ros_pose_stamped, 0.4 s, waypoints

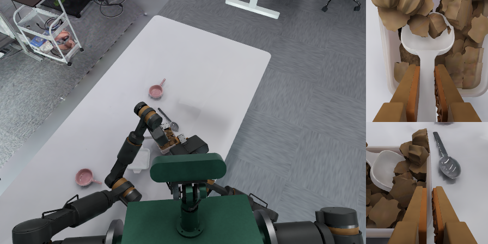R 466 15 61, 77 42 -48, 47 -88 -2, 3. L 474 91 82, 9 -17 -98, -89 -45 0, 9. Camera -38 21 1094, 50 -3 -87, -6 -100 0
right_pose: {position: {x: 0.4661, y: 0.0146, z: 0.0614}, orientation: {x: -0.836, y: -0.202, z: -0.494, w: 0.129}}
right_gripper: {position: 0.0033}
left_pose: {position: {x: 0.4740, y: 0.0905, z: 0.0815}, orientation: {x: 0.848, y: -0.521, z: 0.085, w: 0.050}}
left_gripper: {position: 0.0090}

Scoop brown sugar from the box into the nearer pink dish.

right_pose: {position: {x: 0.4642, y: 0.0174, z: 0.0612}, orientation: {x: -0.835, y: -0.206, z: -0.494, w: 0.131}}
right_gripper: {position: 0.0000}
left_pose: {position: {x: 0.4747, y: 0.1004, z: 0.0722}, orientation: {x: 0.809, y: -0.539, z: 0.191, w: 0.136}}
left_gripper: {position: 0.0000}
